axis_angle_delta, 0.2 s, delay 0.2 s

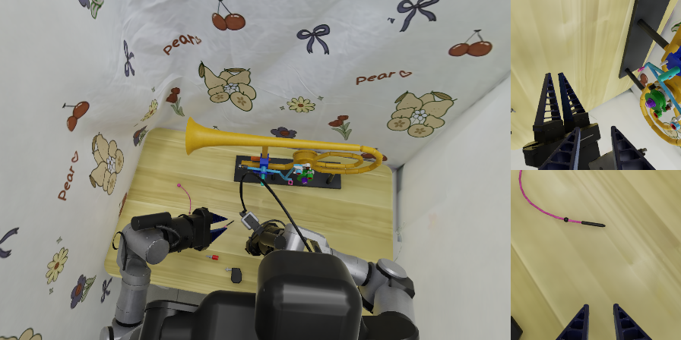R 322 70 91, 33 43 -84, 77 -64 -3, 22. L 319 160 213, 42 -59 -69, 86 2 51, 28. Camera 20 56 1292, 41 2 -91, 7 -100 1

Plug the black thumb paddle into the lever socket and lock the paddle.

right position: -7.1 1.4 -2.9; rotation: -0.14 0.02 0.99 22.4; gripper: 2.2
left rotation: 0.80 -0.55 -0.23 0.1; gripper: 2.9
